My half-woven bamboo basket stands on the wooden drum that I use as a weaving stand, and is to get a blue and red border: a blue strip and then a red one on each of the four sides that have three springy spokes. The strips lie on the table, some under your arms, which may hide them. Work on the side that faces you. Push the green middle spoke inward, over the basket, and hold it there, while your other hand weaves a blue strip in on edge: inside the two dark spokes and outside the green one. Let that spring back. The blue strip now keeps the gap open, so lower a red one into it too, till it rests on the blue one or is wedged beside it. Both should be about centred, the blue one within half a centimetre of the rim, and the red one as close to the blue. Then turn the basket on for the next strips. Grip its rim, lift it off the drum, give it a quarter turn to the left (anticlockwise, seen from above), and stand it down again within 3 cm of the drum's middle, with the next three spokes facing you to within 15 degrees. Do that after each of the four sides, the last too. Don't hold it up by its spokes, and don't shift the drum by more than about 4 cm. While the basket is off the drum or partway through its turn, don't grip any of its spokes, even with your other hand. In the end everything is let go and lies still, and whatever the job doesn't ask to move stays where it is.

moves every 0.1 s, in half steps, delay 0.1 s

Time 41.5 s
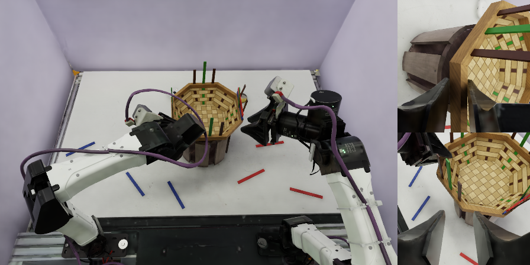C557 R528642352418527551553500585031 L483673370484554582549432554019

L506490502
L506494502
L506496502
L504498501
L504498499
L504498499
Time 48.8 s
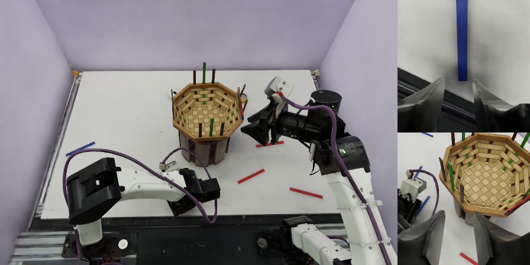C557 R528642352418527551553500585031 L484729325477590536587503550033

L509520503
L509516503501500496500
L509514503
L509508503
L509506503
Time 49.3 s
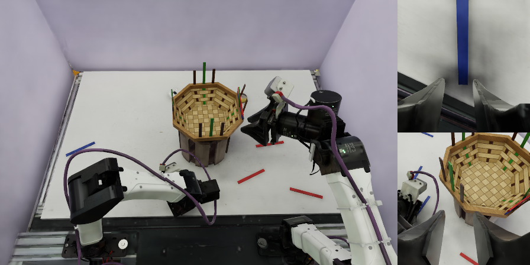C557 R528642352418527551553500585031 L484731325477590536587502550032

L509506503
L509506503
L509506503
L509506503
L509506503
L509506503
L508506503
L508506503
L508506503
L506506502
L506506502
L506506502
L506506502
L506506502
L506506502
L506506502
L506506502
L506506502501498498468
L506506502501498498468
L501506498499498502479
L491506495498500506491
L491506495498500506491
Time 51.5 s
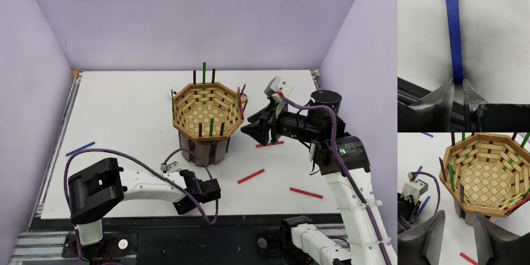C557 R528642352418527551553500585031 L487731326480590538587498550010

L491504495496498505491
R488512511496508492500 L486486497499516508491
R473524522495514485500 L483468500502534513491
R435532516490506480488 L473442505509554518491
R408532508487500476488 L464418511516566522491
R409520506490496480471 L454392518526576522491
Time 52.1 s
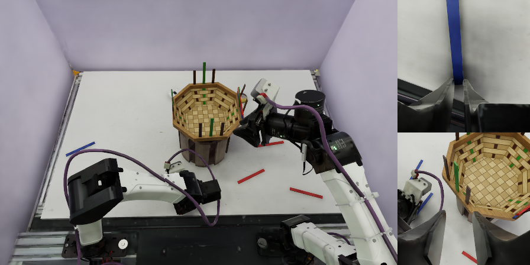C557 R521647352419535547550500586025 L486730326482590540593502537010

R421504508495494483480 L447376524534582524491
R455496518499500491488 L438378525536586530491
R479486522501502496500 L434382526539586533491
R493482519 L433386529543584536491
R497480509 L433386529544584539491
